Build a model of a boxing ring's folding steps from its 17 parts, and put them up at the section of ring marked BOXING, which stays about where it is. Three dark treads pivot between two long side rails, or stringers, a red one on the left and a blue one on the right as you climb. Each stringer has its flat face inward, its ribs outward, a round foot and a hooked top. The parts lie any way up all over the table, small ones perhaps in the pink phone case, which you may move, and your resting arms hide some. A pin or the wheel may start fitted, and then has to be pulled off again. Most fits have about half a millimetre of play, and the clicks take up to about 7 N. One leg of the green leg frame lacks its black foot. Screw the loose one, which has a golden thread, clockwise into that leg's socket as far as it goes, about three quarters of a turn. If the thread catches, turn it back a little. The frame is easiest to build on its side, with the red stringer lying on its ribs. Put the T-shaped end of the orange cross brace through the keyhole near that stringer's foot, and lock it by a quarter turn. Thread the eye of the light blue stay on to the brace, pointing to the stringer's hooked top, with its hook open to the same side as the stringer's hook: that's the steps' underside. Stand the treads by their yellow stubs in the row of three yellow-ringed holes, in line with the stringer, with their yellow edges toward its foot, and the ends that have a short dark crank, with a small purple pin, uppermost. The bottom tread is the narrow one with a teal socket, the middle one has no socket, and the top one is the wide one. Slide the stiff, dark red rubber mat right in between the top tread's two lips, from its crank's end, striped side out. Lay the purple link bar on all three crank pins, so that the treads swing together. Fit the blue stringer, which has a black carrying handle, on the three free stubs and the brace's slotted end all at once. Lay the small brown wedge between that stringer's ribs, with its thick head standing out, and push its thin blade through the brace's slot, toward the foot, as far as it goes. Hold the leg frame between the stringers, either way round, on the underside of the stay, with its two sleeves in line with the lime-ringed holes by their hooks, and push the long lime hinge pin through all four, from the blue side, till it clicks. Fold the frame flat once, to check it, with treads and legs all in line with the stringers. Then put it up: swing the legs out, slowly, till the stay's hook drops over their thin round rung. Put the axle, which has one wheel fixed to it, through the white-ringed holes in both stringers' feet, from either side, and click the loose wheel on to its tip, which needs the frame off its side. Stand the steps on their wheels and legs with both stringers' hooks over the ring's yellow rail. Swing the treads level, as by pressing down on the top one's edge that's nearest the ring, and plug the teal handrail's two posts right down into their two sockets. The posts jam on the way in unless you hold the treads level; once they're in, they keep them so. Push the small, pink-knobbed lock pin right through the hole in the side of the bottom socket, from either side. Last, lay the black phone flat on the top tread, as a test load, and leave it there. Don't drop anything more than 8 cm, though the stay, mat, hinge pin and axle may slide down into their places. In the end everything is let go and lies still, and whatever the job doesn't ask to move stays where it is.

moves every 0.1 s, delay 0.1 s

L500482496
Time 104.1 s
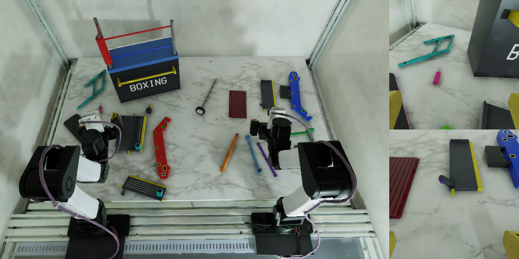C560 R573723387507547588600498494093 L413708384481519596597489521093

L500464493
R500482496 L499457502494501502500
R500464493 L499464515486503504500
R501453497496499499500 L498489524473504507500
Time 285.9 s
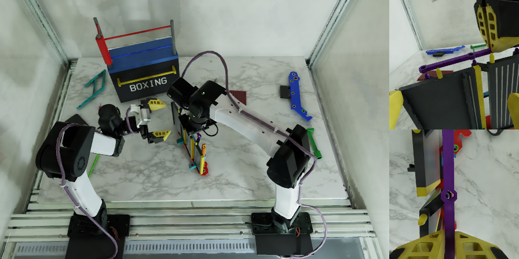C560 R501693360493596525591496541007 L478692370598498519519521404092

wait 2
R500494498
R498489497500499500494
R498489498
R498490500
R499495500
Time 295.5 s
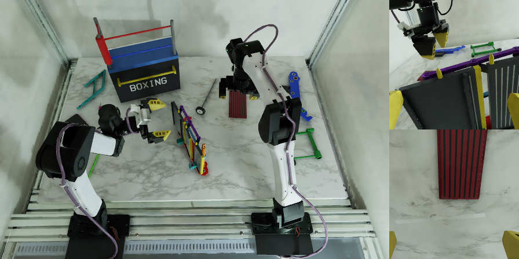C560 R543709403503600504600497494092 L478692370598498519519521404092

R506514504497501503500
R497504500499499503500
R494503498499498502500
R495503498
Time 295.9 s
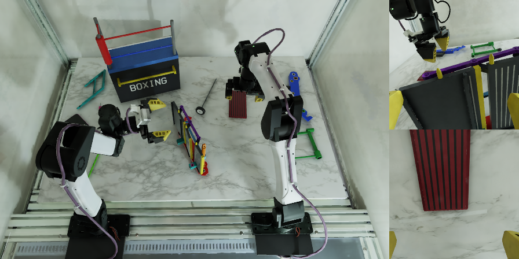C560 R548714406502600501599498490092 L478692370598498519519521404092

R495503498
R495503497
R496503497
R498503498
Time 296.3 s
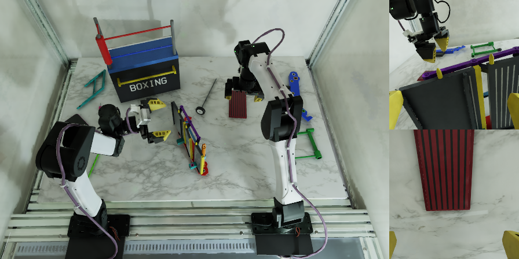C560 R547714406501600501600499491092 L478692370598498519519521404092

R500503498
R501503498
R501503498
R501502498
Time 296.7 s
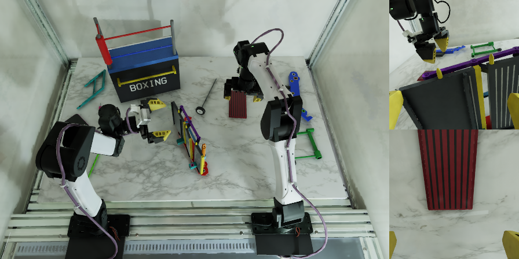C560 R547714406501600501600499492092 L478692370598498519519521404092

R501501499
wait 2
R500516500
R500530500
R500529501
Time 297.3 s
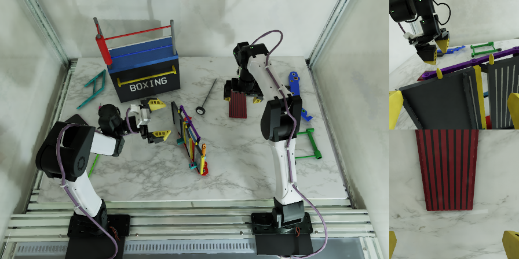C560 R547718404501600498600498492092 L478692370598498519519521404092

R498521507504500501500
R497513513507500502500
R497515510506500502500
R498506508505500502500
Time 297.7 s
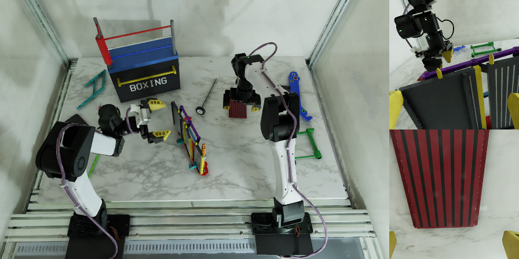C560 R547729403502600495600498492092 L478692370598498519519521404092

R498504508505500502500
R498502509505500501500
R499504506504500501500
R499502505503500501500
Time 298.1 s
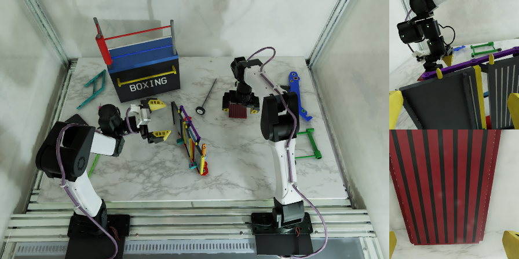C560 R547733404501600497600498492092 L478692370598498519519521404092

R499502504
R499502505
R499505504
R500507503
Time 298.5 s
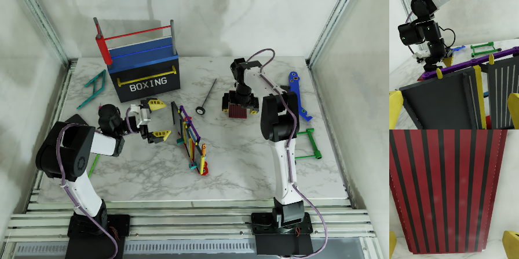C560 R547735405501600499600499492092 L478692370598498519519521404092

R500506502
R500504502
R500502501
R500502500
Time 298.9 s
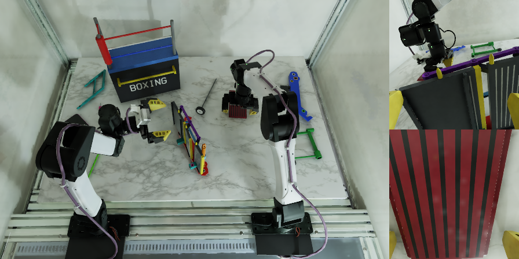C560 R547736405501600499600499492092 L478692370598498519519521404092

R500502500
R500502500
R500502500
R500503500
R500502500
R500502500
R500502500
R500502500
R500502500
R500502500
R500502500500500500460
R500502500500500500460
R501502500500500499460
R501502500500500500460
